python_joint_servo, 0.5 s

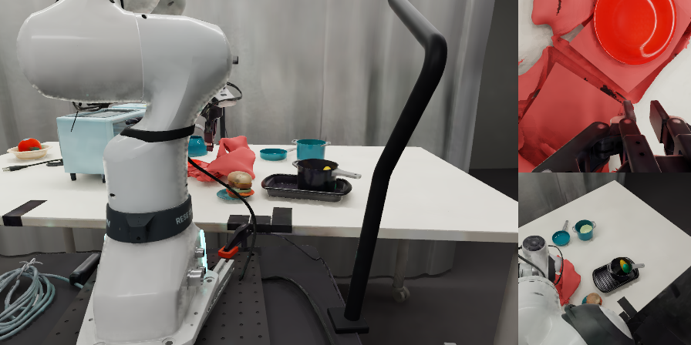R joints 21 36 -28 -105 41 147 63, 698 -47 93, 24 8 -97, 97 -11 23, 21. Camera -485 -121 338, 96 -8 -28, -8 -100 0
arm.servo_j([0.363, 0.630, -0.481, -1.828, 0.712, 2.558, 1.106])
arm.gripper.move(0.021)

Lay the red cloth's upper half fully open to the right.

arm.servo_j([0.393, 0.780, -0.623, -1.578, 0.566, 2.219, 1.532])
arm.gripper.move(0.022)
